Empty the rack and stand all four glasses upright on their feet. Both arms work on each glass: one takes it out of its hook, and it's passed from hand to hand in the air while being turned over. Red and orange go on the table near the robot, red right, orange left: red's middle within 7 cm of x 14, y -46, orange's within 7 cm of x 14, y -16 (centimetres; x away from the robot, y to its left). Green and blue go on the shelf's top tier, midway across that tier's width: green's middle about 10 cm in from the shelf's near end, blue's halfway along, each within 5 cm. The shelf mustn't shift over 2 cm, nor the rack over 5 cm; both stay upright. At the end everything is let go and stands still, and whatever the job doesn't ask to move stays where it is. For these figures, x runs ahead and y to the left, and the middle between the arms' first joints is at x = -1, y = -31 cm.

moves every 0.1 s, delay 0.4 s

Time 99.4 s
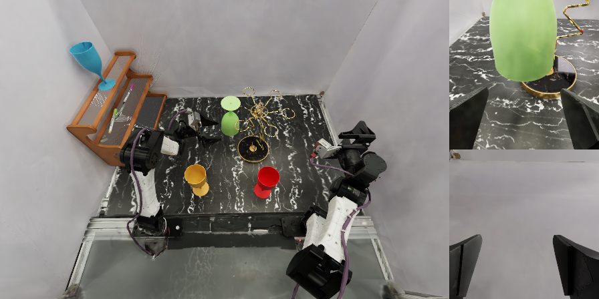C559 R611635356506500600500400500089 L495669384598492516517502401088

L513500508498496500500
L513503506497497500500
L512503507497497500500
L511503507498497500500
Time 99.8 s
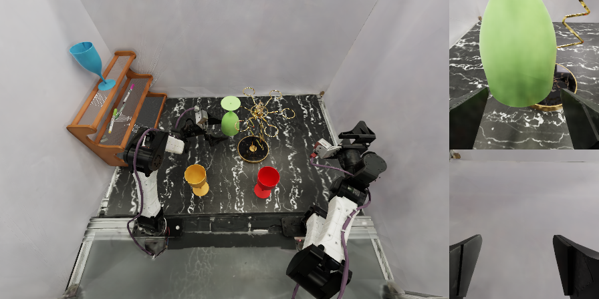C559 R611635356506500600500400500089 L500668385598492517517502401088

L510503507498497500500
L508503506498497500500
L508503506498497500500
L508503505497497500500
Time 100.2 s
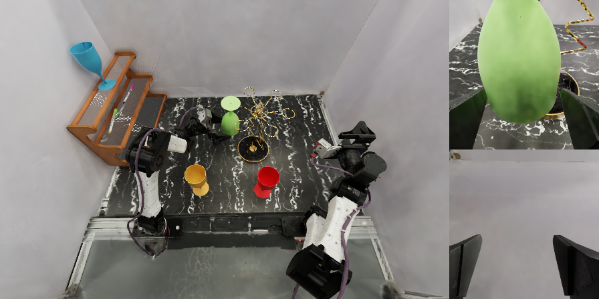C559 R611635356506500600500400500089 L504668386598492517517502401088

L506503505498497501500
L505503504498498501500
L502503504498498500500
L501502504
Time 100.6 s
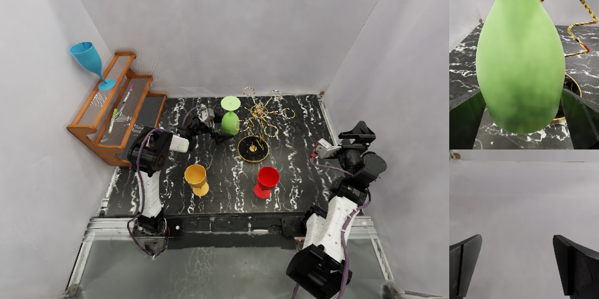C559 R611635356506500600500400500089 L506668387598492517518502402088

L501502503
L501502503
L501500502
hold
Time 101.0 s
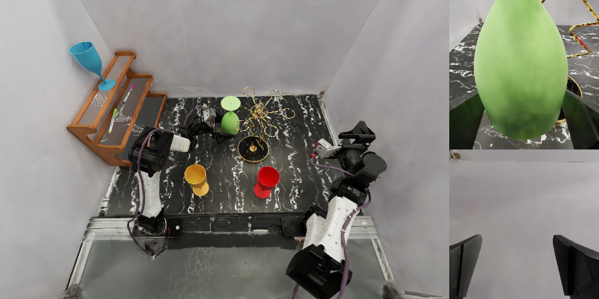C559 R611635356506500600500400500089 L507668387598492517518502402088

hold
hold
hold
hold
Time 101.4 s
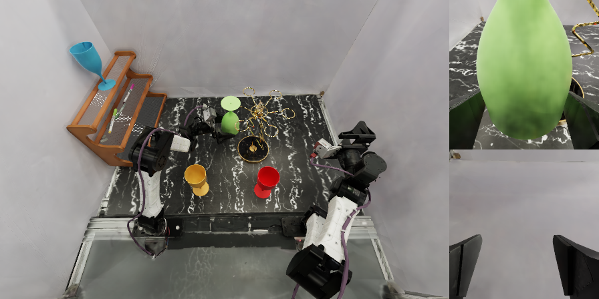C559 R611635356506500600500400500089 L507668388598492519519501402088

L500500500499500500474
L500500500500500500474
L500500500500500500481
L500500500500500500481
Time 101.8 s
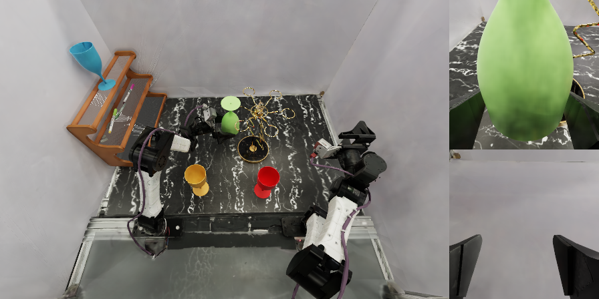C559 R611635356506500600500400500089 L507668388598492520520501402085

L500500500500500500481
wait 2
L500498499
L500497498499500501490
L498494496498500504490
L496491493497500507490
L493490491496500509490
L491489490497500510490
L490488489499500511490
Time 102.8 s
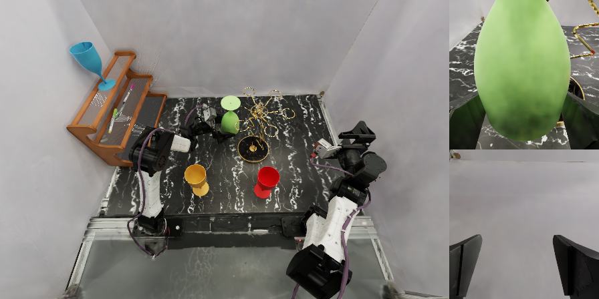C559 R611635356506500600500400500089 L507668387598493520520500402082

L489489489499500511490
L489490489499501511490
L489489491500501511490
L490488492501501511490
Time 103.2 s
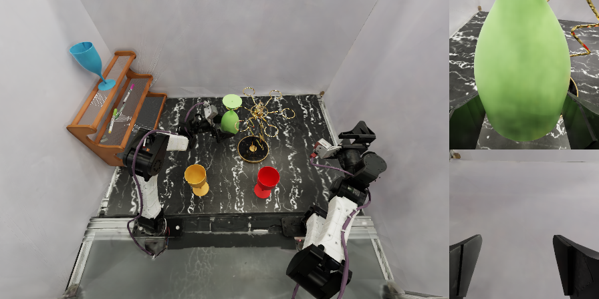C559 R611635356506500600500400500089 L505667386598503520520495402082

L491486491501501510490
L493486492502501507490
L495487493503501504490
L496489495504502502490
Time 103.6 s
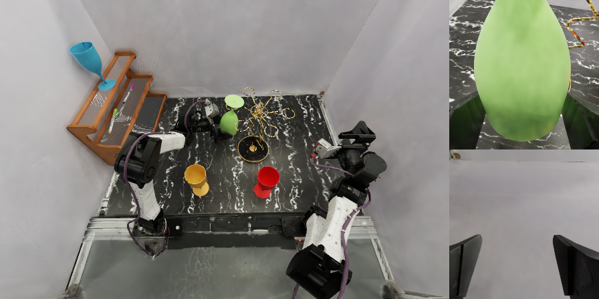C559 R611635356506500600500400500089 L504666384597513520521492403082

L497488497505502501490
L497485497506502500490
L497485497506502500490
L498486497505502499490
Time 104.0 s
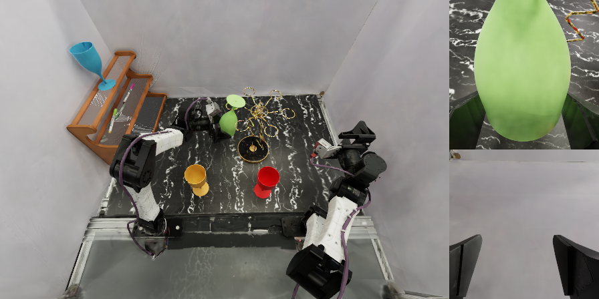C559 R611635356506500600500400500089 L502667383596520520522491403082

L499488498505502499490
L500492498503502499490
L500497499
hold
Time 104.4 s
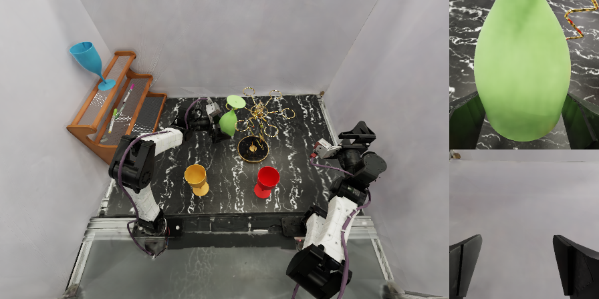C559 R611635356506500600500400500089 L502665382596521520522493403082

hold
hold
hold
hold
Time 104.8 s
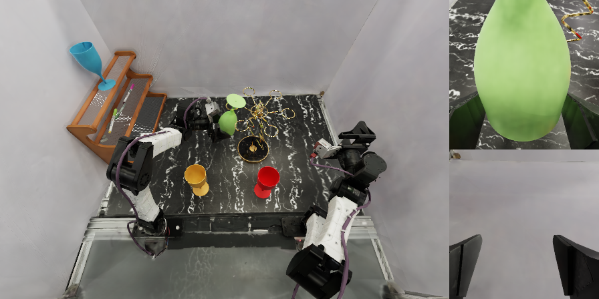C559 R611635356506500600500400500089 L502663382596519519520496402082

hold
hold
L501501502
L503501503
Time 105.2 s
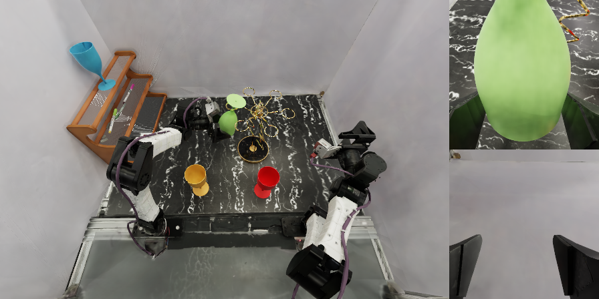C559 R611635356506500600500400500089 L502663381596519519520496402082

L506502504
L508503504
L510506504
L511509503
L512512503497498501490
L513514502496498501490
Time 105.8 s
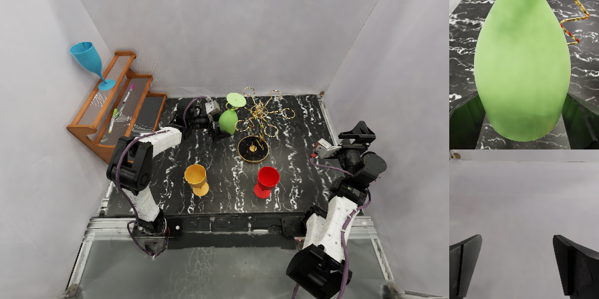C559 R611635356506500600500400500089 L503661382597518519520498402082

L513514503496498501490
L513512504497498501490
L513511507498497501490
L513511509498497501490
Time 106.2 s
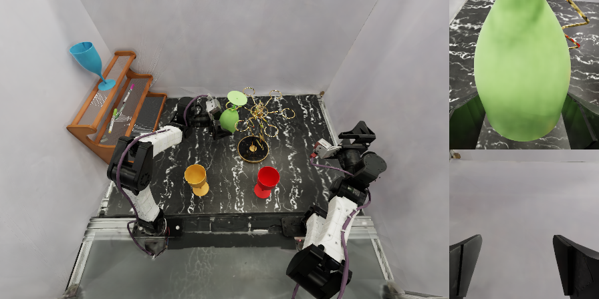C559 R611635356506500600500400500089 L505660382597518518519498402082

L511511512497497501490
L509512515497497501490
L506512516497497501490
L503513516497497501490
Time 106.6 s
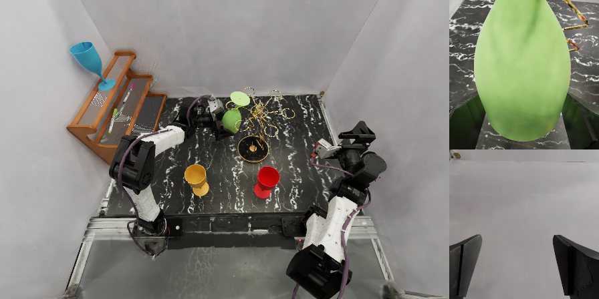C559 R611635356506500600500400500089 L507660383597518518519499402082

L502514512496497501490
L499515510496497501490
L497515510495497501490
L496515511495498501490
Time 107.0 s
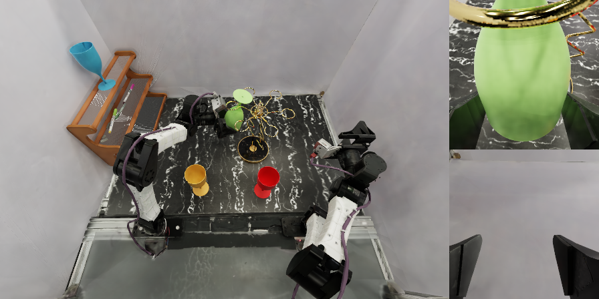C559 R611635356506500600500400500089 L509659386597517518518500402082

L494514512496498501490
L493515511495498502490
L493516507495499502490
L495516505495499502490
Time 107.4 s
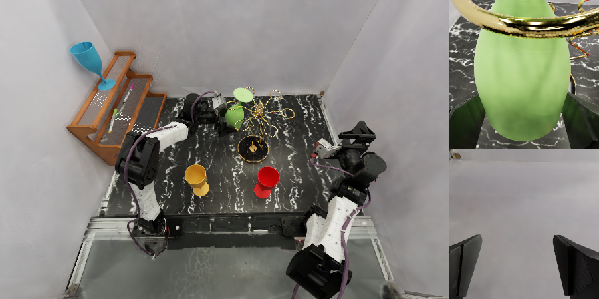C559 R611635356506500600500400500089 L509659388597517518519500402082

L497516503495500501490
L499517502496500501490
L499516502496500501490
L500516502496499502490
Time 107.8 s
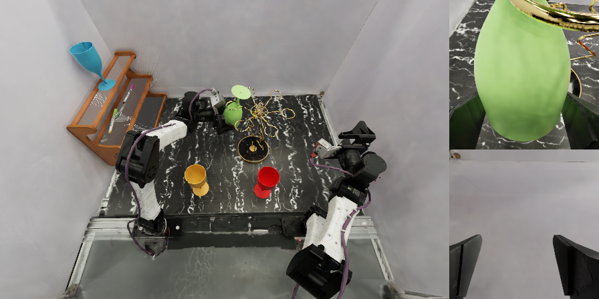C559 R611635356506500600500400500089 L507659390597517520520499402082

L499515502496499502490
L499514502497499501490
L499510502
L499505502
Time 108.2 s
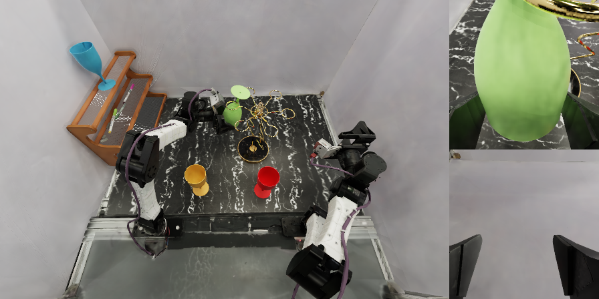C559 R611635356506500600500400500089 L507659390597517519519499402082

hold
hold
hold
R494497501501497500500 L497499501
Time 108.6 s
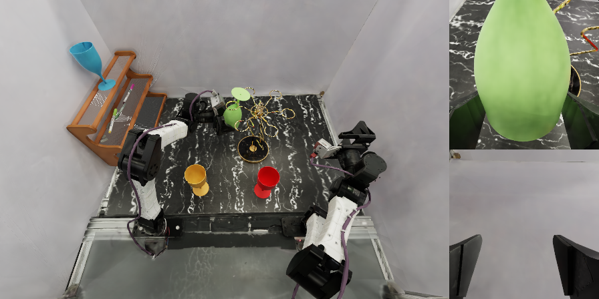C559 R611635356506500600500400500089 L507663391596519519520496402082

R488495501501494500500 L494499503
R478492502501489500500 L488499505
R471489502501485500500 L483499507
R463486503500481500500 L480499510
R458484503499478501500 L478499511
R455480502499477501500 L478499514499503500490
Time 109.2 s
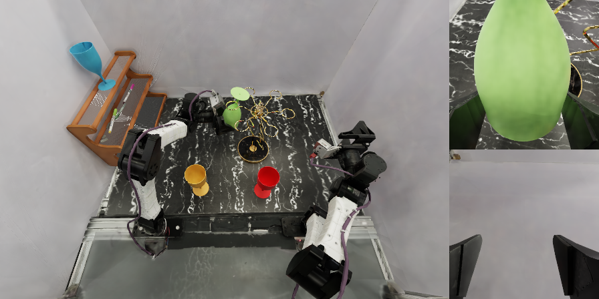C559 R610634356504500600499400500089 L505663392596519520521496402082

R454476500500476501500 L477498516498504500490
R453477499500476501500 L476492503492504498490
R453478498500476501500 L474486490486503496490
R453479496499476501500 L478480470480503495490
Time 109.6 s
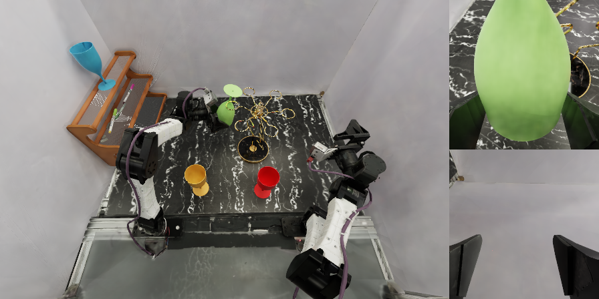C559 R600632357485499599499400499089 L497663398596518523524496403082

R455479495499477502500 L484471458476503493490
R466484495498482502500 L492470459481504494490
R467486495498482502500 L496467454480504493490
R467487495497482503500 L497470452477503493490
